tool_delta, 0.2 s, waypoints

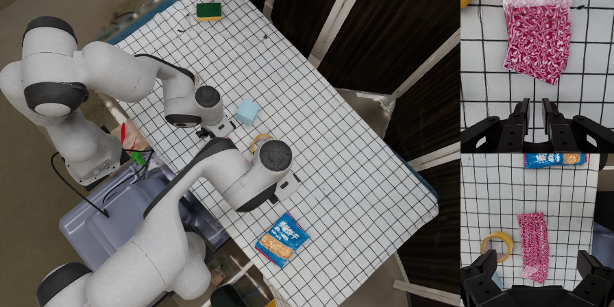R 96 1028 175, 0 100 3, -77 2 -64, 85. L -62 1263 390, 0 100 -1, -77 0 -63, 15. Camera 1345, 0 97 23, 100 0 0

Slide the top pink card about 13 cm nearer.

L505499508500500500499
